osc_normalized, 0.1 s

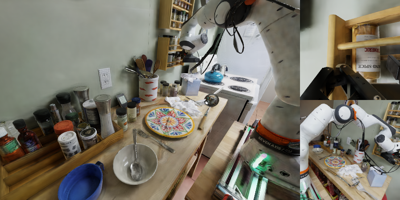R 732 -438 269, 78 -43 -46, 48 88 0, 62. Camera 88 566 408, 63 -63 -46, -69 -72 4

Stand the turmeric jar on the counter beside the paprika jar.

[0.015, -0.002, -0.001, 0.000, 0.000, 0.000, -0.40]
